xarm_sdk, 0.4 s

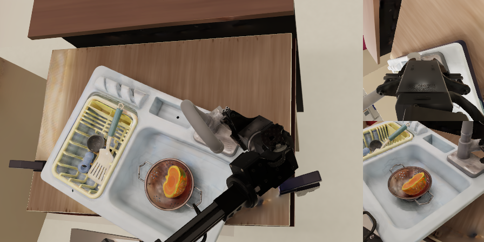R 295 -134 127, 46 55 -70, -61 -38 -70, 24. Camera 138 -258 779, 24 31 -92, 4 -95 -31
arm.set_servo_cartesian([294.8, -133.5, 126.6, -135.0, 8.9, -49.0])
arm.set_gripper_position(400)

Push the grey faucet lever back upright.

arm.set_servo_cartesian([316.0, -118.8, 154.4, -145.7, 8.0, -49.5])
arm.set_gripper_position(389)
